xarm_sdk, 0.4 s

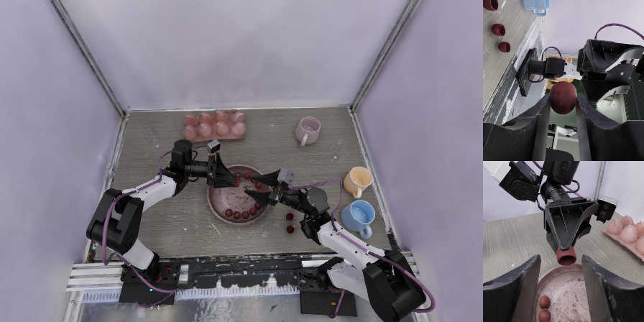R 243 -33 260, 34 93 16, 94 -34 3, 49. L 277 30 213, 3 -99 -14, 2 -14 99, 29. Camera -105 -13 1002, 50 2 -86, 5 -100 0
right.set_servo_cartesian([243.4, -32.6, 260.1, 12.4, -80.7, -122.4])
right.set_gripper_position(471)
left.set_servo_cartesian([276.9, 30.3, 212.8, 97.9, 1.1, 2.1])
left.set_gripper_position(283)

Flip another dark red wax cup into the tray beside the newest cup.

right.set_servo_cartesian([228.4, -78.0, 191.2, -157.5, -72.5, 40.6])
right.set_gripper_position(481)
left.set_servo_cartesian([270.6, 54.8, 177.9, 117.9, 4.5, 13.0])
left.set_gripper_position(225)
